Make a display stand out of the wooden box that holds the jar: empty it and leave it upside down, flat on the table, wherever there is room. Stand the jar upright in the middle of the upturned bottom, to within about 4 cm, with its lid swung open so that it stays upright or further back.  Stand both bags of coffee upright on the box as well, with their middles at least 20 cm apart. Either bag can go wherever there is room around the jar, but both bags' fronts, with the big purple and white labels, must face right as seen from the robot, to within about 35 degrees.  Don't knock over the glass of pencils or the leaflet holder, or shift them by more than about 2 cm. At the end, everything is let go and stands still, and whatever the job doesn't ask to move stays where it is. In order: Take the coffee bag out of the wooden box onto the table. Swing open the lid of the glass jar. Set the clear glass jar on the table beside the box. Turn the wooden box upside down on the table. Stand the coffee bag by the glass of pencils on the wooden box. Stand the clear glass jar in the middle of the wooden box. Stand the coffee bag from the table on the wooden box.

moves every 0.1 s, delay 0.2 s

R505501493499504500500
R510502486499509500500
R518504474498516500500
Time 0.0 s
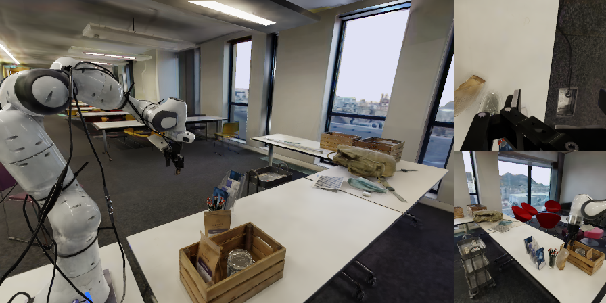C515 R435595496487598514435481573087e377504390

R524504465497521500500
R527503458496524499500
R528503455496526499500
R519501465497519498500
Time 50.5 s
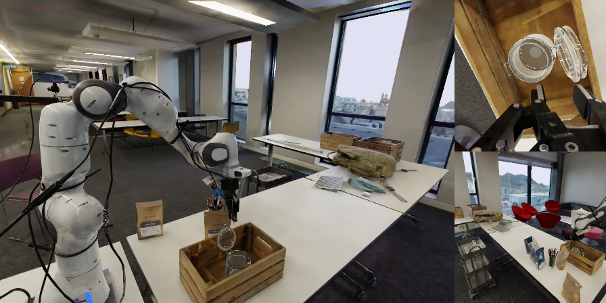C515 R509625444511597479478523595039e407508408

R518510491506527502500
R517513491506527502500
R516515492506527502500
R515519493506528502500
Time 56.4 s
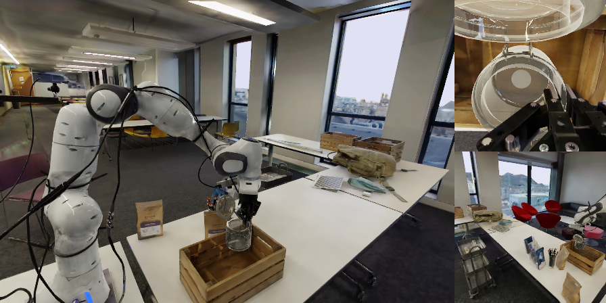C515 R520626439501600502578498562011e414511411

R452495509499501501490
R454495511499500500490
R452495514
R461494513
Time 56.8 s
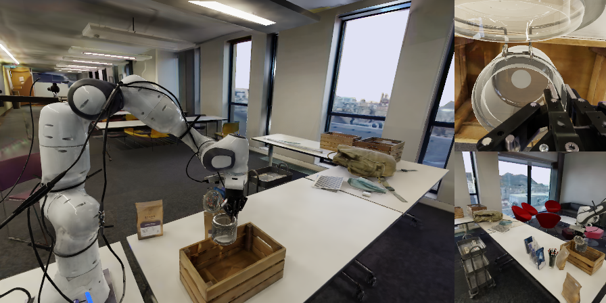C515 R506625443498600501577501563011e407507404

R460493514
R459494514501500498490
R456494516
R463494514
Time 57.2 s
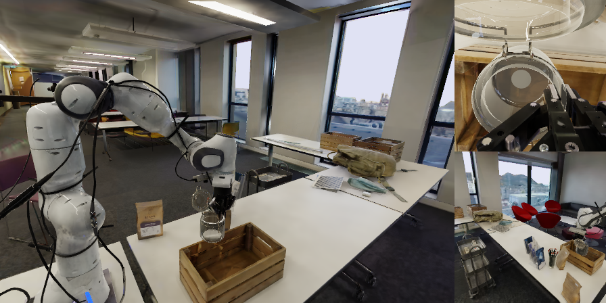C515 R495626448498600500577502564011e402506400

R463494517
R463495520501501498490
R461496524500500498490
R468495520
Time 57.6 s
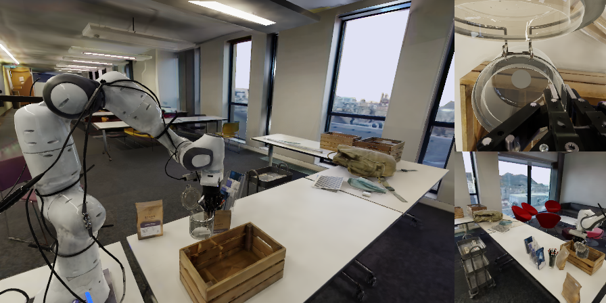C515 R483627453497600501576501565011e397504395

R470496524
R472496527500501497490
R470497532501500498490
R476496526
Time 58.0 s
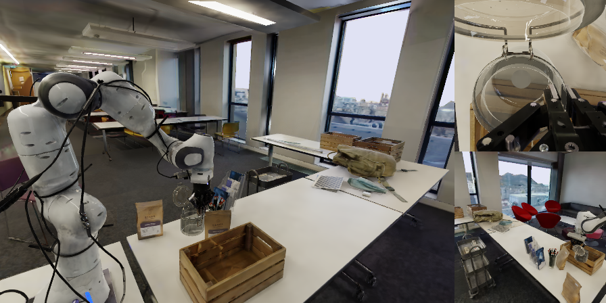C515 R473628460497600501574502567011e395504394

R478496530
R480497534501501499490
R479498541
R483499536
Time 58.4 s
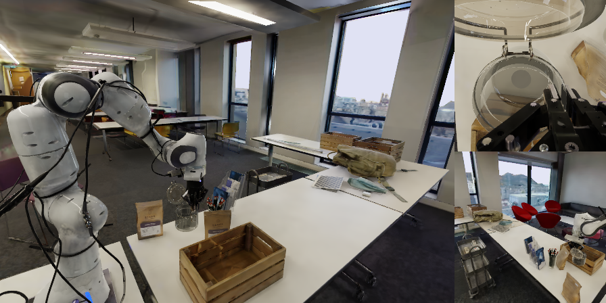C515 R466629469498600500573501569011e394504395

R488500540
R493500544500502499490
R494500550
R496500544500501499490
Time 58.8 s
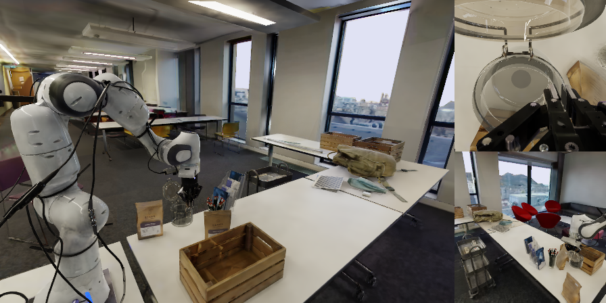C515 R459629478499600501572500569011e394504399

R497501546
R499501548
R500501553500502500490
R501500546
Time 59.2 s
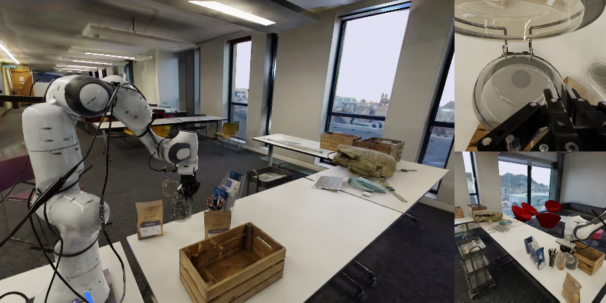C515 R456630490499600501571499571011e396505406

R500503547499501500490
R499505548
R498506552
R498505544
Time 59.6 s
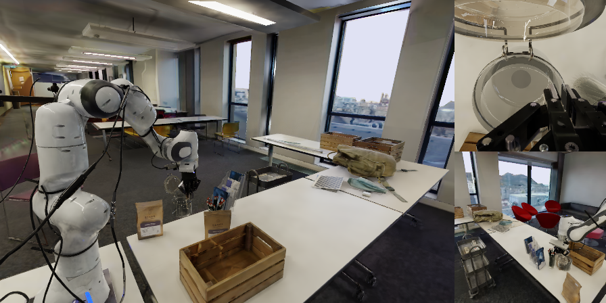C515 R455632502500600502570499572011e398507414

R498511543499502501490
R498517542
R498522544499501501490
R499518537
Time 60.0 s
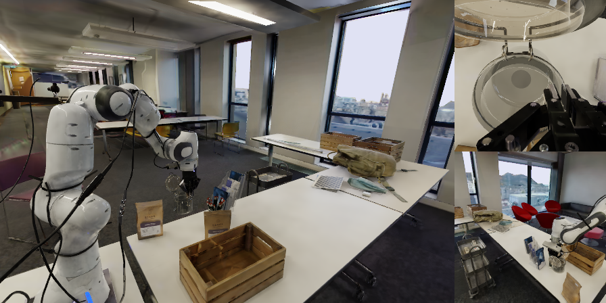C515 R454635513500600502569499572011e401511423

R500526530
R502533523
R502539518
R502533514
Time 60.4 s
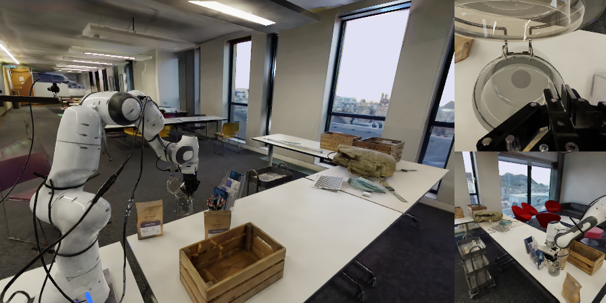C515 R452643522499600501568500573011e404516432

R502530512
R501525511
R501521510
R501518509
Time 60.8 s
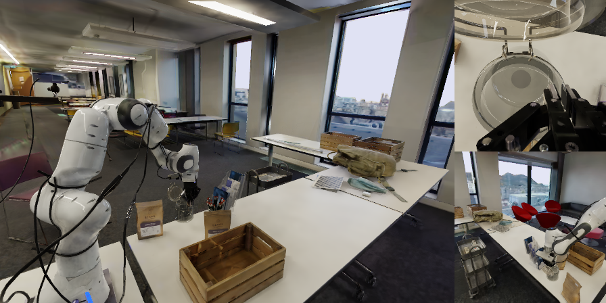C515 R453655523499600500568500573011e406521439

R501514508
R501510508
R501508508
R501506508
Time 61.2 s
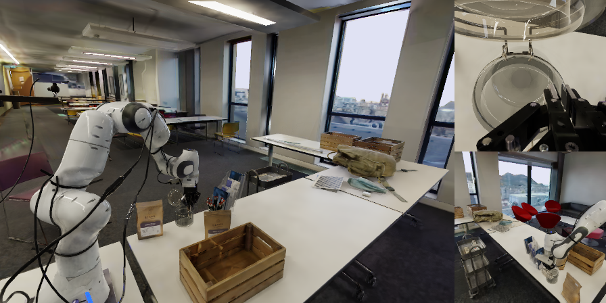C515 R453661524499600500569500573011e407524442

R501504508
R501504507
R501505507
R501504507
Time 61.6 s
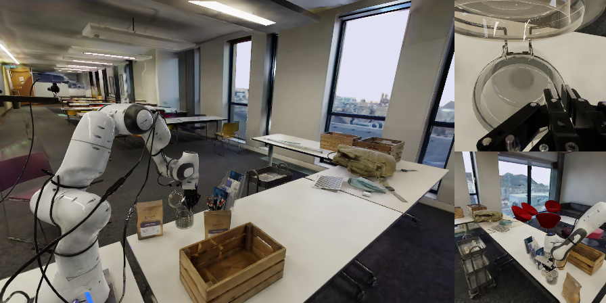C515 R453664524499600500569500573011e408525444

R500502507
R500500506
R500500506
R500500506
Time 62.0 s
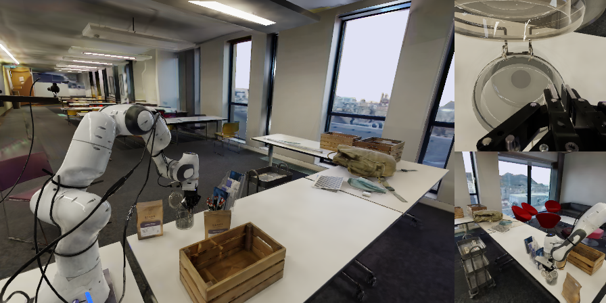C515 R453665524500600501569500572011e408526445

R500500506
R500500505
R500500503
hold
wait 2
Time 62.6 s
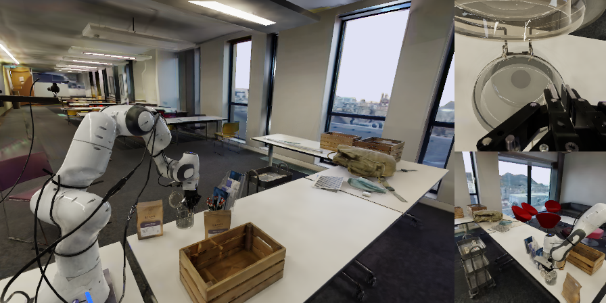C515 R453665526499600501569499572011e408526445

hold
hold
R500500499499500500540
R500500499499500500540
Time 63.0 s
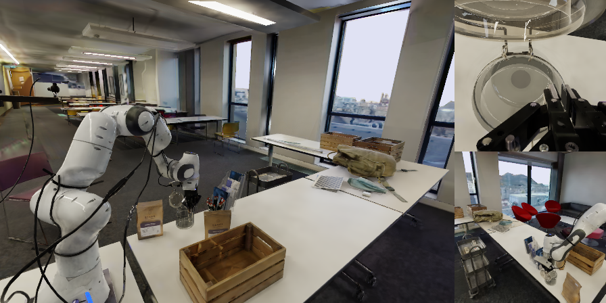C515 R453665526499600501570499572011e408526445

R500500499499500500540
R499501497499500500540
R498489496499500500540
R498475496499500500540
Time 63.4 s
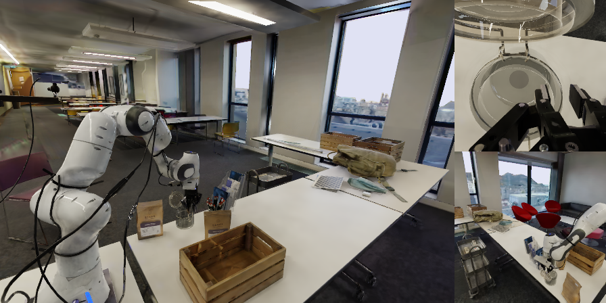C515 R453665527500600502570499571035e408526445

R499452496499500500538
R499432496499499500529
R500419490499500500519
R501415484499500499510
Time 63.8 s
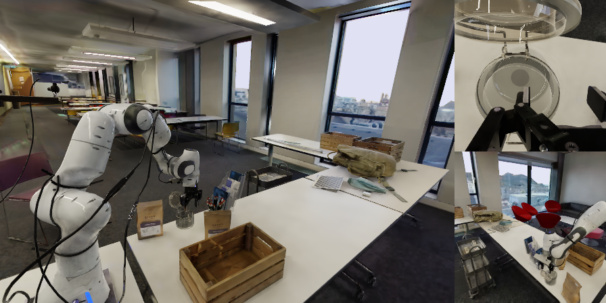C515 R453659527499600502570500571072e407524442

R504425465
R506438448499501498500
R507462438499502499500
R505480434
